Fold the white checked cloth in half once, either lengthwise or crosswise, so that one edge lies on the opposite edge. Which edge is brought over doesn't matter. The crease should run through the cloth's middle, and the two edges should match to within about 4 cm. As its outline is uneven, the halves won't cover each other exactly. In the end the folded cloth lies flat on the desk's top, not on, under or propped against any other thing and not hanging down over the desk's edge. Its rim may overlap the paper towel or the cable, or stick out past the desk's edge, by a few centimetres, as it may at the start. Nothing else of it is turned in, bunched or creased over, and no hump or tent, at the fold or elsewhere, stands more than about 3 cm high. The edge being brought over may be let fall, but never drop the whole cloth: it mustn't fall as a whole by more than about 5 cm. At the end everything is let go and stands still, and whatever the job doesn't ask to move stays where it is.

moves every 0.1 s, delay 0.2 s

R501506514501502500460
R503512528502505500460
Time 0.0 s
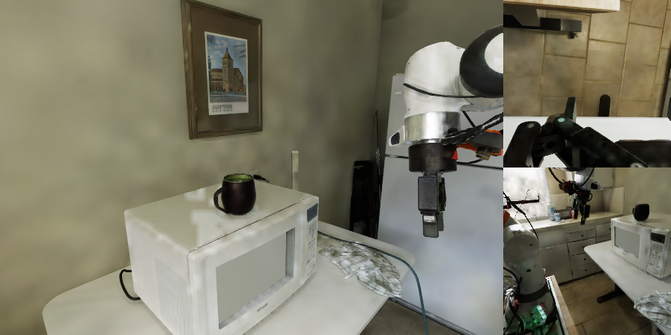C514 R580565360498596471436477427088e686484323

R504518541502507501460
R505516537502506500460
R506518539502506500467
R505519542503506501476
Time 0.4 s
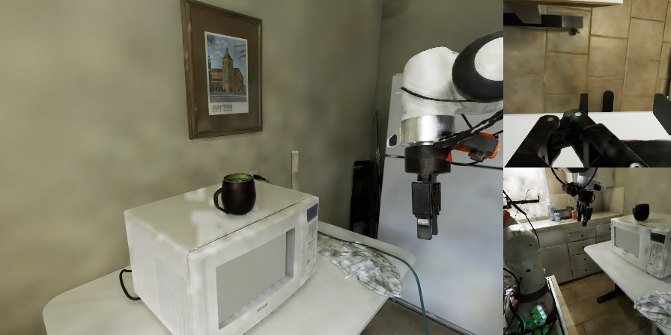C514 R580568367496596472432477431057e684483324

R506521547504506501486
R506517538504504501495
R506518539504504501500
R506519541504505501500
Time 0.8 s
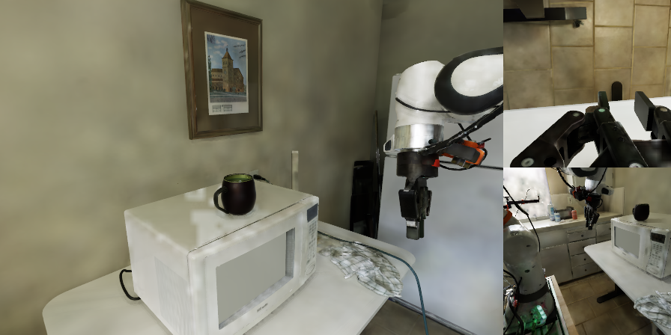C514 R581573378494596474427478435033e680482326

R507521546504506501500
R507517537503504500500
R507519539503504500500
R506519541503504500500
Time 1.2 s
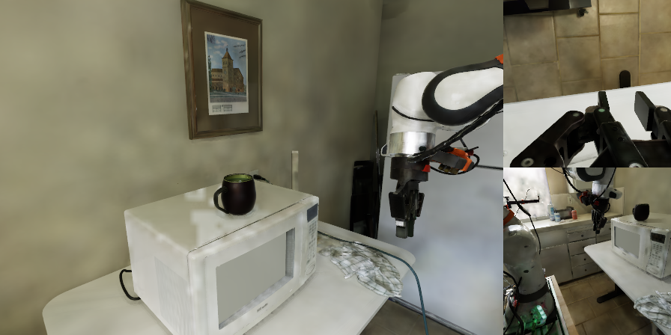C514 R582577387492597477423479439033e677481328

R506521547504505501500
R506516538503504500500
R505517540503504500500
R504517542504505500500
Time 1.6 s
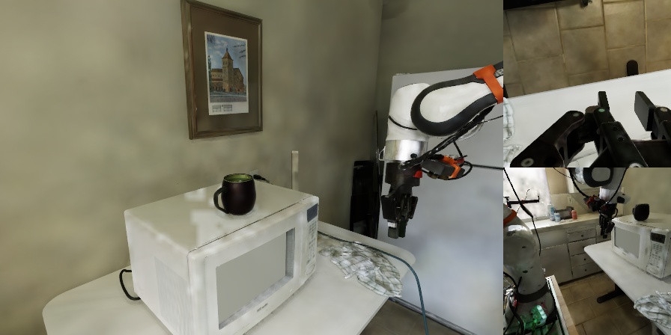C514 R583582397490597479420480444033e673479331

R504519548504505500500
R504515540503504500500
R504517541503504500500
R503518544503504500500
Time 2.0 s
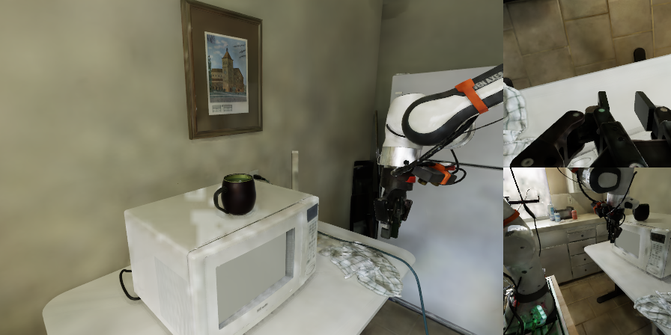C514 R584588407488598482416481449033e668479336

R504520549504505500500
R504516540503504500500
R504518541503504500500
R503519543503504500500
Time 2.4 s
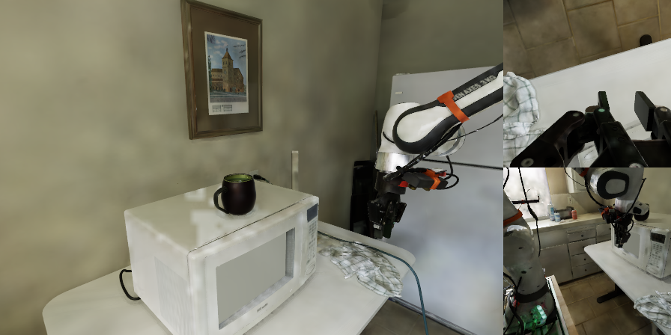C514 R585593417486598485413481454033e663478342

R502521547504505500500
R502517539503504500500
R502519540503504500500
R501520542503505501500
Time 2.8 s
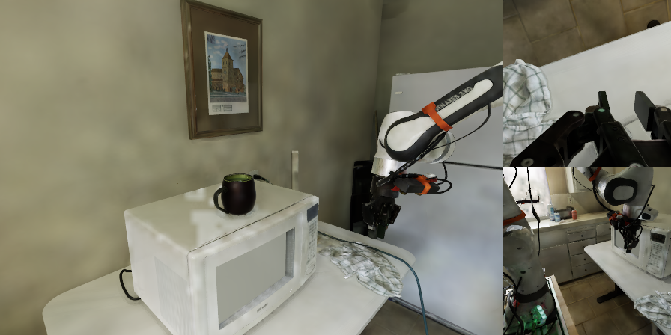C514 R586599427486598489411482459033e658479348

R501522546503506501500
R500518537502505501500
R499520538502505501500
R498521541502505502500
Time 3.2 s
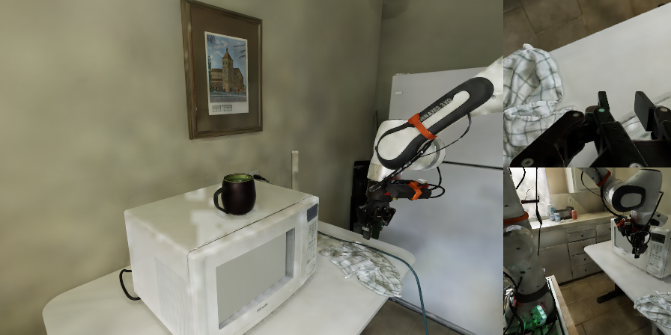C514 R587605439486599493408484464033e652480356

R498524545502506502500
R499519537502505502500
R499522539502505502500
R498523540502505502500
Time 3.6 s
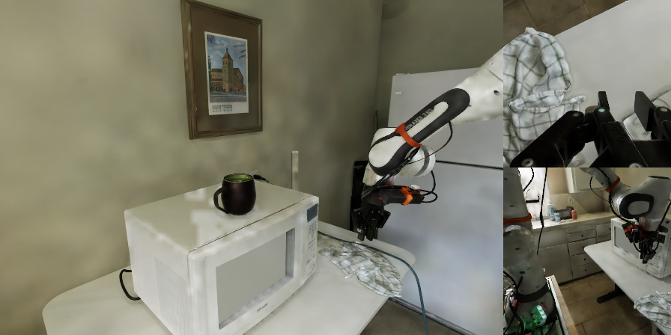C514 R587611447485599495406484469033e647483362

R498526544503506502500
R498521536502505502500
R498524537503505502500
R497525539503505502500
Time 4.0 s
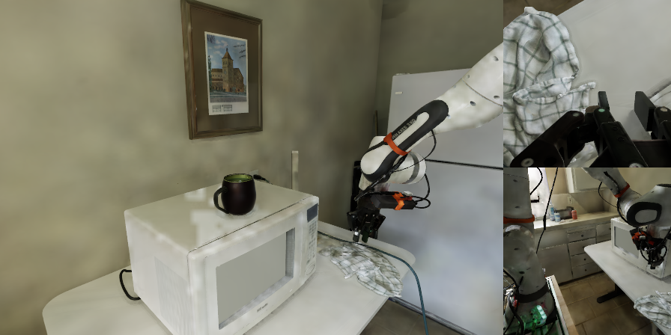C514 R587617456484599498404484475033e642486370

R497528543503506502500
R497522535502504501500
R497525536503505501500
R495528537503505502500
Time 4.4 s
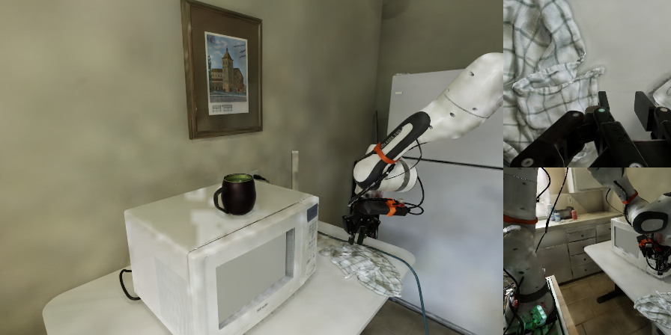C514 R587625465484599501403484481033e637491377

R495530539503506502500
R496525533503505502500
R495524530502505502500
R494521526502504502500
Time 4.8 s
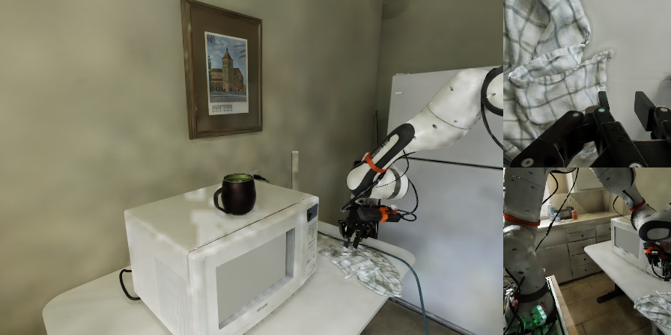C514 R586633473484599504402484486033e632497384

R493518523502504502500
R493515520502504502500
R493513518502504502500
R494510515502504502500
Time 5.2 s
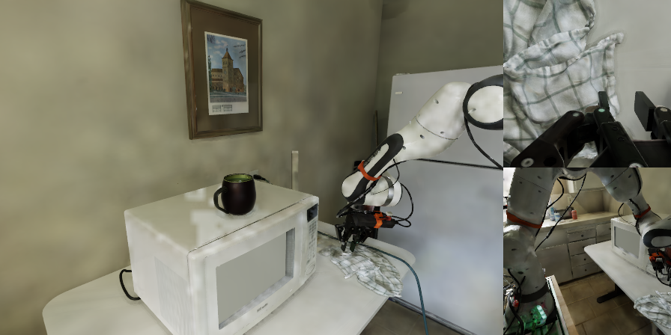C514 R586640480484599507402485489033e629503389

R494508514501504502500
R495507512501504503500
R495507512501504503500
R495507512501504502500
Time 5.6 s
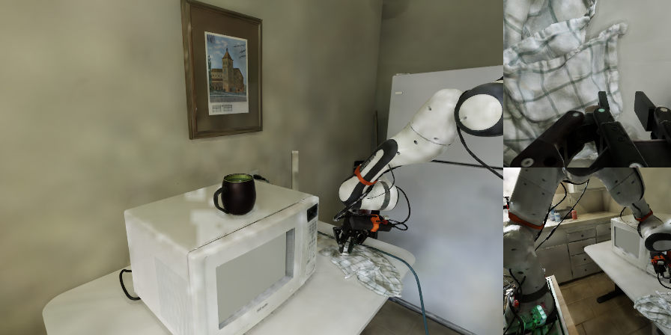C514 R585643482484598508402485491033e627506391

R496505510501503502500
R496503508501503502500
R496501507501502502500
R497499506500502502500
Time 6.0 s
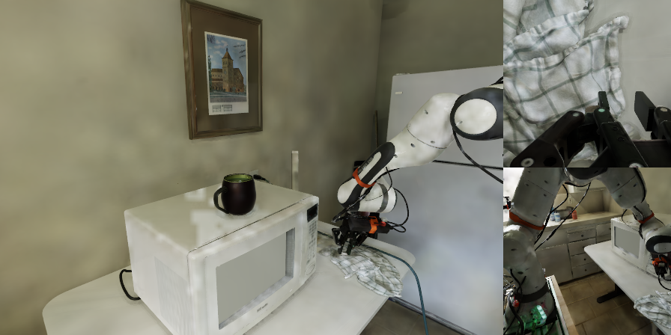C514 R585645484484598509402485492033e627508393

R497498505500502502500
R497498505500502502500
R498499504
R498500502
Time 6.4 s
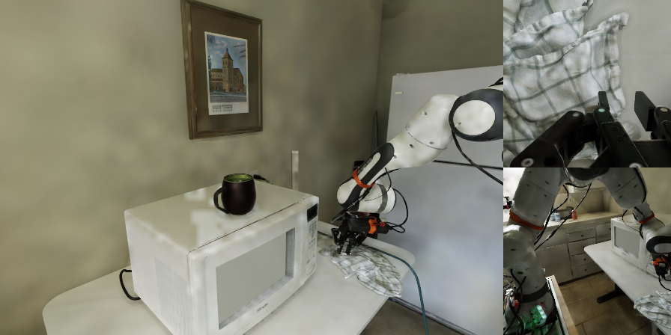C514 R584645485484598509402484492033e626509393

hold
hold
hold
hold
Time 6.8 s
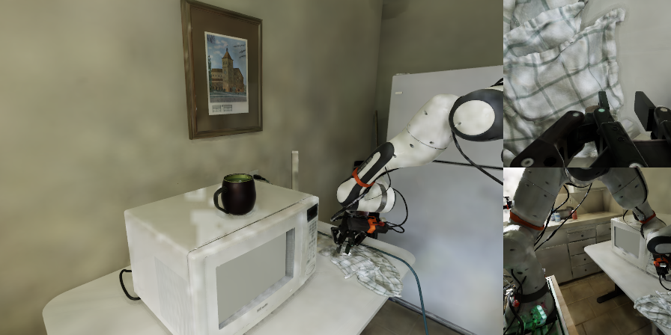C514 R584645485482598509402483494033e627509394

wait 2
R497506500
R493512500
R493512500
R493515500500499500500
R495515501
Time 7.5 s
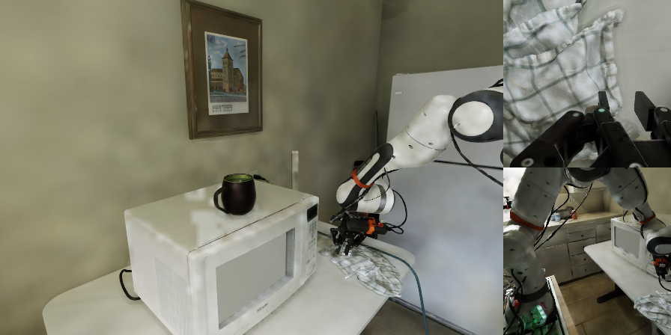C514 R583646485482598509402483494033e626510394

R495514501
R497510501
R498509502501498500500
R499508502
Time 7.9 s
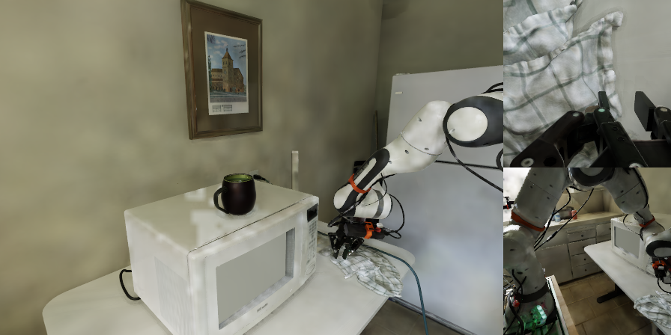C514 R581650485482598509402483494033e625512396

R499509501
R499510501
R500510501
R500507501
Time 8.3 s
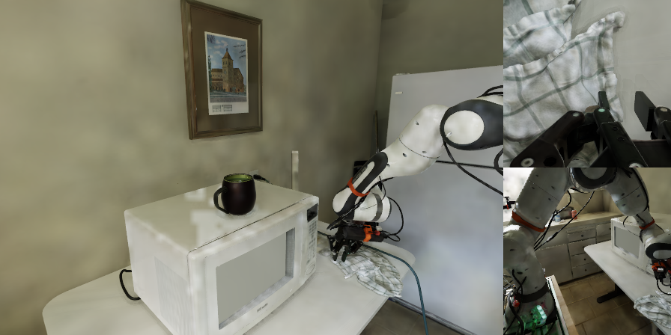C514 R581653485483598509402483494033e624514397

R500504502
R500501502500497500500
R500500501500497500500
R500500501500497500500
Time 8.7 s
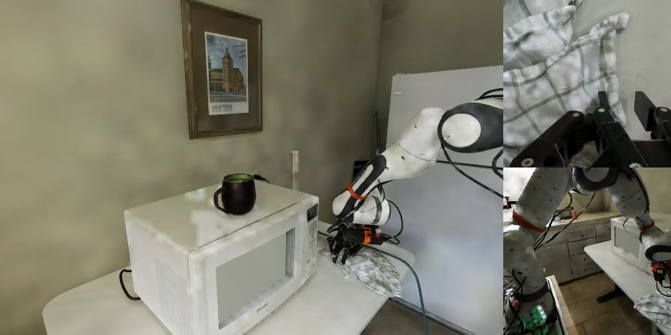C514 R581655485483598509402483494033e624515397

R501500500500497500500
R501500500500497500500
hold
hold
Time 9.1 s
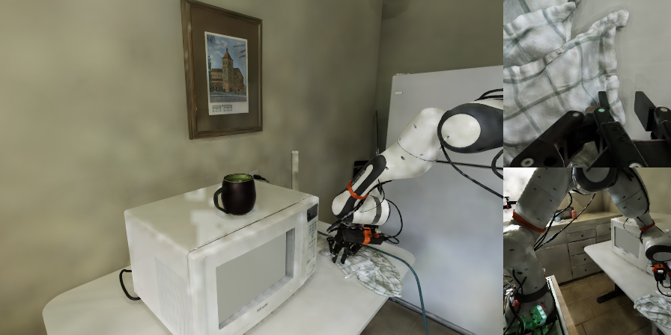C514 R581655485483598509402483493033e624516398

hold
R499503499500500500467
R499505499500500500467
R500505499500500500470
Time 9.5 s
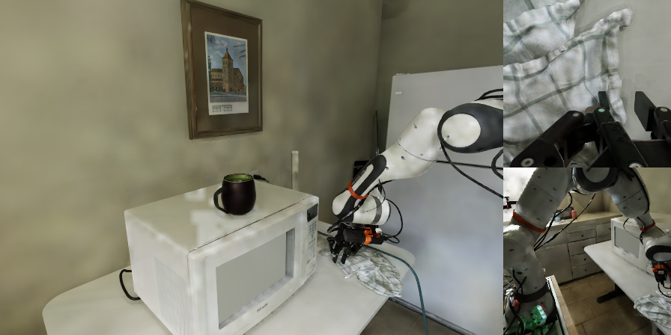C514 R581655485482598509402483491031e624516398

R500503500500500500480
R500502501500500500489
R500500501500500500491
R500500501500500500491
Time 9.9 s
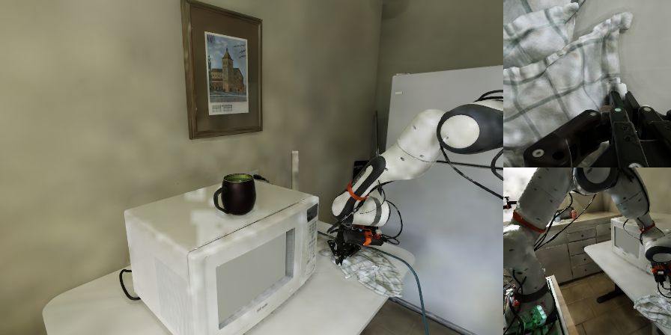C514 R581656485482598509402483491008e624516398

R500500501500500500491
hold
R502484499500503500491
R503468498500505500491
R506452496500507500491
R509440492499509500491
R514435485499510499491
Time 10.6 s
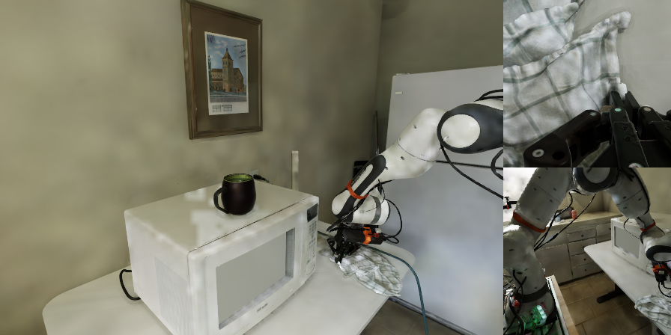C514 R580654486482598510402482491008e624515397

R518435480498511498491
R522438474498509498491
R524440471498506497491
R533449469499504497491
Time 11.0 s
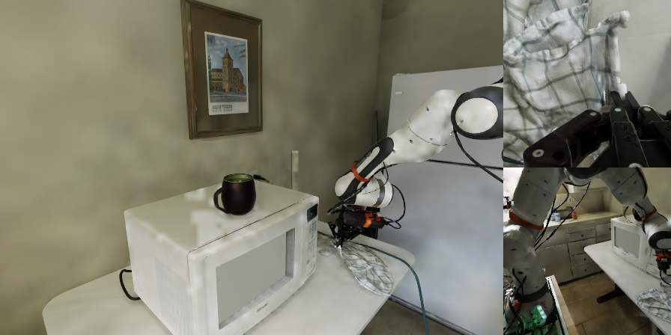C514 R581637488480597512402480498008e627506391

R541457469499503497491
R548480472498503497491
R552499476498503497491
R544509481498502498491
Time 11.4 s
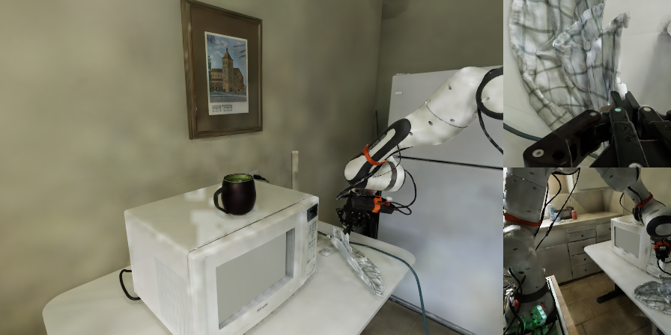C514 R588624484481597512402481501008e633497384

R539521485499501497491
R533528489501501497491
R523524491501501497491
R526527493501501497491
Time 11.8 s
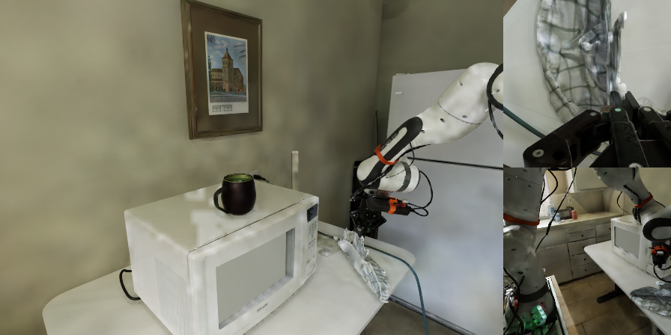C514 R601627480484598510401483503008e636495383

R530528495501501496491
R527522496502501497491
R528524497502501497491
R525524496502501497491
